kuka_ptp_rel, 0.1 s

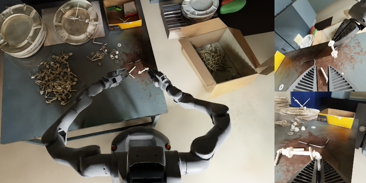R joints 10 -48 -111 -84 68 20 -14, 666 -68 50, 77 51 -39, 59 -81 9, 8. L joints 29 61 42 -106 -16 10 -24, 614 99 131, 60 -62 -51, -79 -34 -51, 24. Camera 4 30 1389, 34 0 -94, -2 -100 0

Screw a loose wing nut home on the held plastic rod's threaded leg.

R: PTP_REL {A1 0.02, A2 0.01, A3 0.00, A4 0.02, A5 0.02, A6 0.01, A7 0.12}
R: GRIP(13.6)
L: PTP_REL {A1 -1.38, A2 -2.53, A3 0.32, A4 0.80, A5 -1.40, A6 4.88, A7 0.17}
L: GRIP(24.1)
